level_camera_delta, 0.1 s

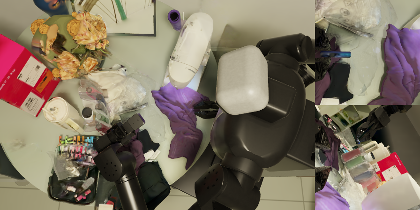R 177 1098 299, -100 6 -6, -3 46 89, 27. L -113 1075 212, 23 91 36, 58 17 -80, 9. Camera 1258, 0 96 28, 100 0 0

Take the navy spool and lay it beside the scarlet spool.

R489502493497501501501 L509502504503511505491
